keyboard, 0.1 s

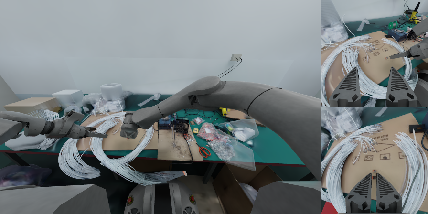R -237 526 500, -32 81 49, 95 30 11, 16. L -403 442 455, 35 71 62, 88 0 -48, 119. Base. Camera 586, 1 47 88, 100 -1 0

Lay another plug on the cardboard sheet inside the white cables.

R> a4 x4
